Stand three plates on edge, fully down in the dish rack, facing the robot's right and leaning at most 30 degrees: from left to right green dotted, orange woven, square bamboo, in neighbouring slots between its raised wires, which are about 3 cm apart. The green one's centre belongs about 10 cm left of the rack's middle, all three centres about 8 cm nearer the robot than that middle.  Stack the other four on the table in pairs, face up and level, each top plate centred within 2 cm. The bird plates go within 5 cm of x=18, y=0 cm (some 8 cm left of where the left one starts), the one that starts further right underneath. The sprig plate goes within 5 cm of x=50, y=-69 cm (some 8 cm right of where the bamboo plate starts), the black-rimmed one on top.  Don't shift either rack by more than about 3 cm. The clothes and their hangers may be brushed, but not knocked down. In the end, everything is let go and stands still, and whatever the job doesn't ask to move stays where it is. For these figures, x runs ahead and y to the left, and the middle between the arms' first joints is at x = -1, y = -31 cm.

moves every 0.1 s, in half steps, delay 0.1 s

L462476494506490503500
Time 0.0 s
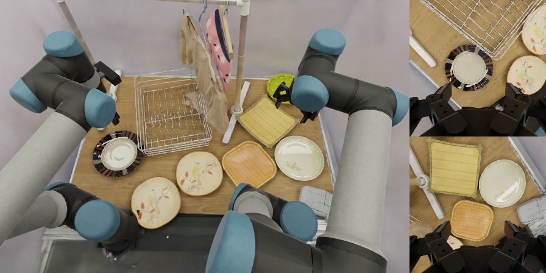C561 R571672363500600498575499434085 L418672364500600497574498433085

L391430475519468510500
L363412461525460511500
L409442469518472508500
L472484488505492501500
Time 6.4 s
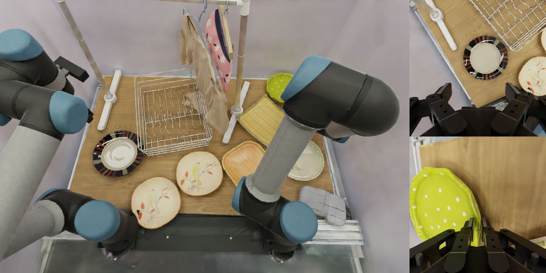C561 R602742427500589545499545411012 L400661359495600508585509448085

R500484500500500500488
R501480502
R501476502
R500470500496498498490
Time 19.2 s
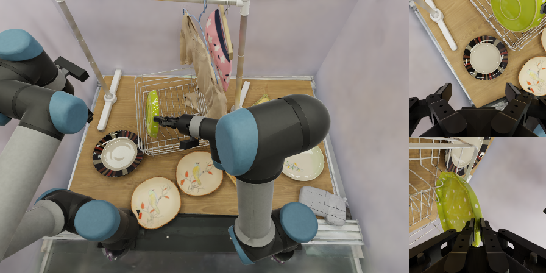C561 R454692374413530539453428449008 L400661359495600508585509448085

R478526494503500480492
R478522494503500480492
R478520494504500479492
R476520495504500479492
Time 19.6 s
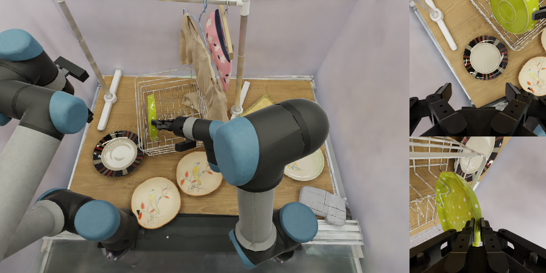C561 R450697373417540539444435448008 L400661359495600508585509448085

R476520495506500478492
R476520495504500479492
R478516494505498481492
R479514496504498484492
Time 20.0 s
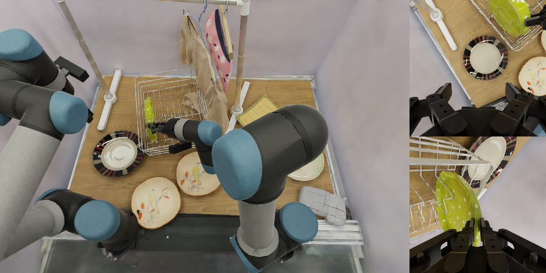C561 R446702372423550540436444447008 L400661359495600508585509448085

R482510496504500486492
R486510496503500489492
R493506499501500493514
R498502501501500497511
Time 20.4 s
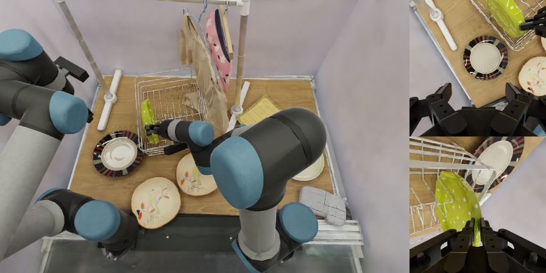C561 R444704372427555541432450446008 L400661359495600508585509448085

R504502502502500499524
R507504505502500499514
R508504502500500500517
R506502499497500499506
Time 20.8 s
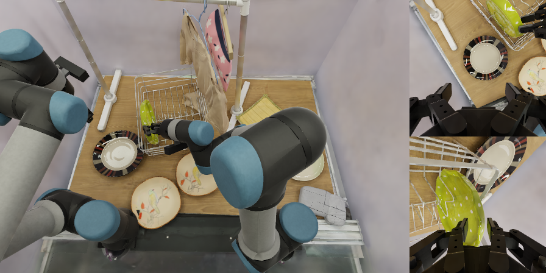C561 R444704373427555541432451445032 L400661359495600508585509448085

R509498492499500498505
R515494489
R520488486
R521488488
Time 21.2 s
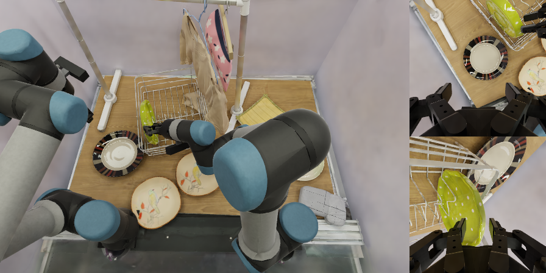C561 R446703372428555541432452445038 L400661359495600508585509448085

R520486486
R520486486
R518482487
R516482488
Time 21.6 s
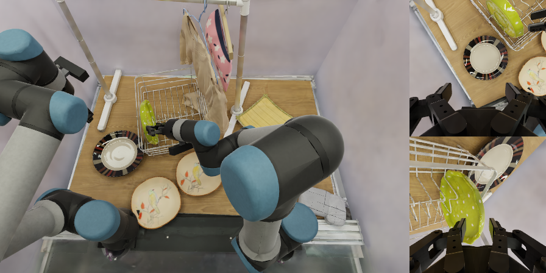C561 R450699370428555542431452446038 L400661359495600508585509448085

R515480489
R513478490
R508486493
R503496494
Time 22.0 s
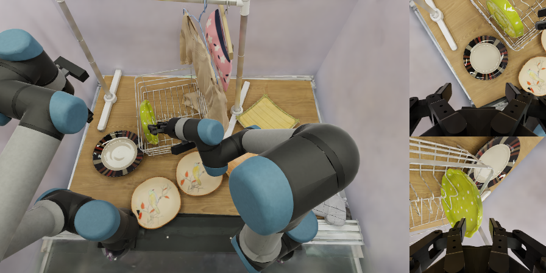C561 R452696369428555542431452446038 L400661359495600508585509448085

R501504495
R501504495
R501504497
R501504497
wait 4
R504504495498500497500
R520516486498504485500
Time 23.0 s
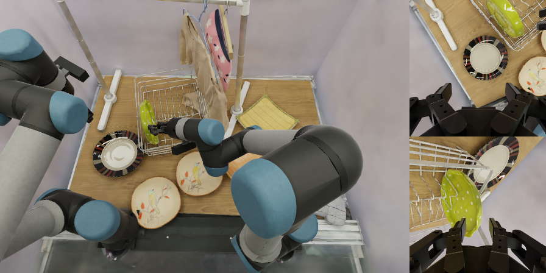C561 R452696368428556541431452446038 L400661359495600508585509448085

R546530472498510469500
R573542454498514453500
R598548437499512441500
R618548428501510433500
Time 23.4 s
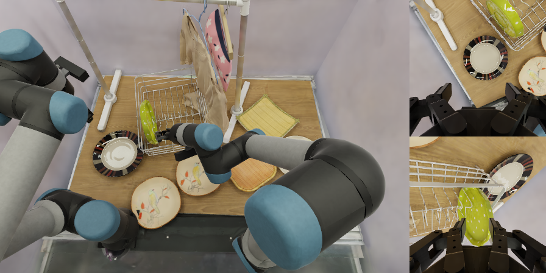C561 R461702362444570544420466451038 L400661359495600508585509448085

R629544424503506432500
R625532429503502436500
R607520441503500448500
R571510462504498466500
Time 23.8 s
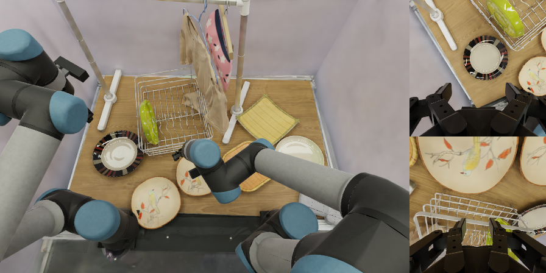C561 R486710348481587545412505453038 L400661359495600508585509448085

R534504483503500485500
R509500495
hold
hold
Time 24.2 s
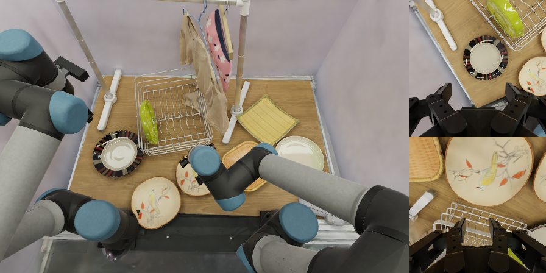C561 R490710346487588546412511453038 L400661359495600508585509448085

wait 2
R512508493499498494500
R541532472493496476500
R584560441489492453500
R623576416486486434500
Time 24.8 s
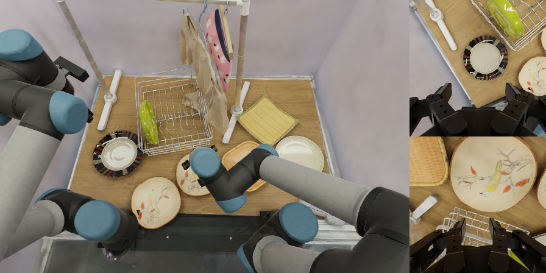C561 R494714343494590544414518451038 L400661359495600508585509448085

R651572405485478421500
R659556407483472418500
R648536420486470423500
R619520439489474437500
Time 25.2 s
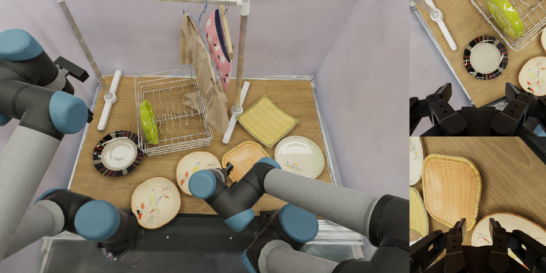C561 R521726326532587537439549438038 L400661359495600508585509448085

R578508463494482457500
R535502485496492481500
R510500497
hold
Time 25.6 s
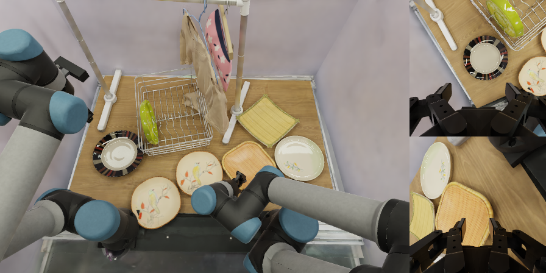C561 R534727320548579538459559430038 L400661359495600508585509448085

hold
hold
R500512500
R500522500
R502532499
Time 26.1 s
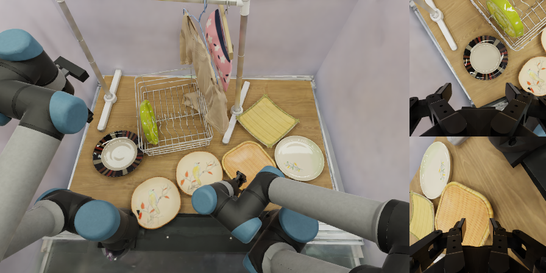C561 R534728320548579538459559430038 L400661359495600508585509448085

R503532501
R503534501
R501530502
R504524502
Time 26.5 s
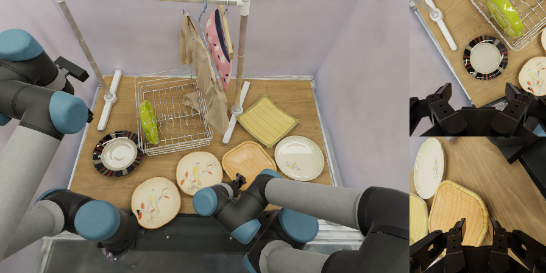C561 R534734320548579538459558430038 L400660359495600508585509448085

R505520504
R507518505
R507518505
R507514505
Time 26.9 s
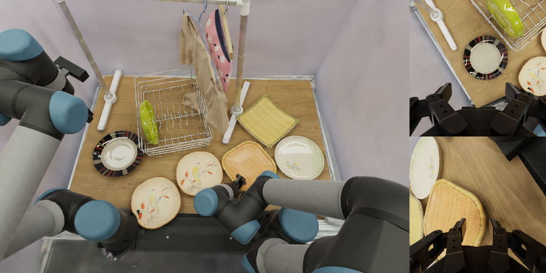C561 R535738320548579538458558430038 L400660359495600508585509448085

R507514505
R505508504502500499493
R505504504501500497493
R502502503502500499490
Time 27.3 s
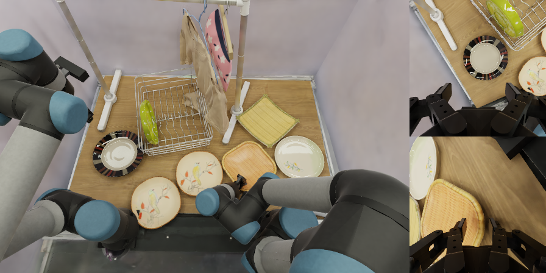C561 R536740321548579538459559430031 L400660359495600508585509448085

R503504505
R500504504500500500493
R502504503
R502502503
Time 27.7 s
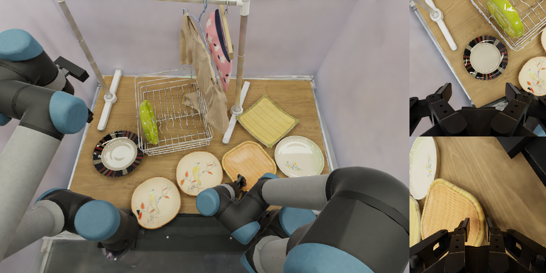C561 R536741321548579538459559430025 L400660359495600508585509448085

hold
R499498503500500500476
R500498500500500500476
R498494501500500500479
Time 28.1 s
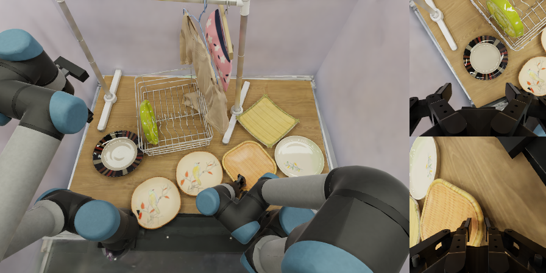C561 R537741322549579538459559430018 L400660359495600508585509448085

R498492501500500500485
R498488501500500500485
R497488499502500499485
R497484499
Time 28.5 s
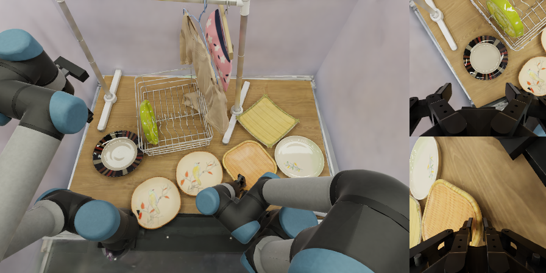C561 R537739321549579538459559430015 L400660359495600508585509448085

R496482498
R495474499
R492470498503500501490
R491466496504500500490
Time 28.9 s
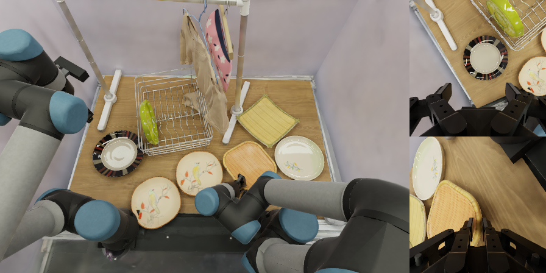C561 R536735321549578538459559431013 L400660359495600508585509448085

R494472497
R493472495
R491472496503500498490
R490468494
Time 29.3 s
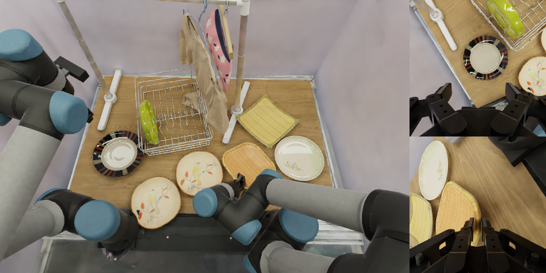C561 R535731320550577539460561431012 L400660359495600508585509448085

R490468494505500497490
R490468494
R487468494506500499490
R488468495506500499490
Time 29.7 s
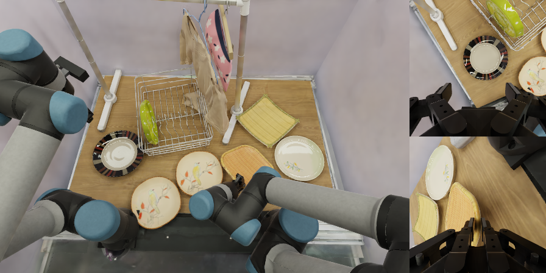C561 R534726318551576541461563433011 L400660359495600508585509448085

R487468494506500499490
R489468493505500497490
R488468491505500497490
R489468493505500497490
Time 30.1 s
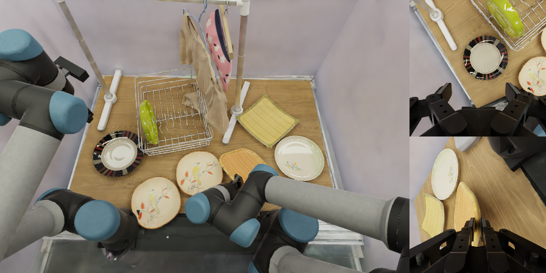C561 R532721317552574543462565435010 L400660359495600508585509448085

R487468494506500499490
R487468494506500499490
R486468492508498498490
R486468492505498497490
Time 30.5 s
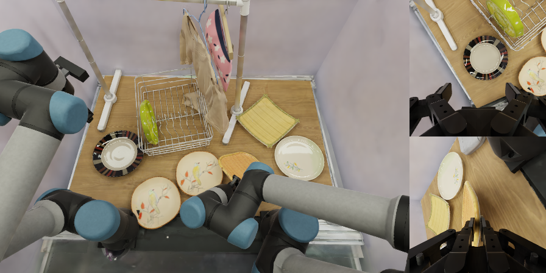C561 R530716315554571545463568437010 L400660359495600508585509448085

R486468492507500496490
R486468492506500499490
R485470490508500498490
R485470490506500499490
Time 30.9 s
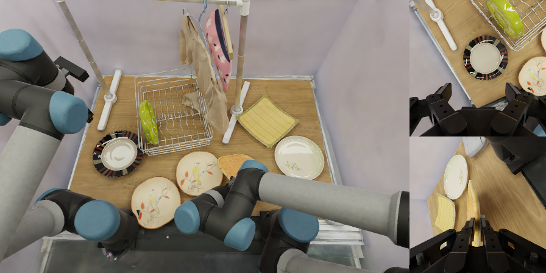C561 R528711313555569547464571439010 L400660359495600508585509448085

R485468490507500496490
R485466490506500499490
R486472492505498497490
R491482496
